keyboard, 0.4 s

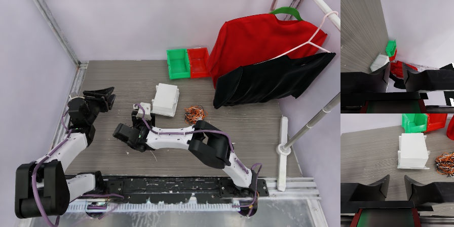R -119 766 416, 11 30 95, 99 5 -13, 46. L -267 666 487, 15 23 96, 4 -97 23, 36. Camera 854, -1 87 49, 100 1 0

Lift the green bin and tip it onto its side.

R> d7 r30 w21 k1 q2
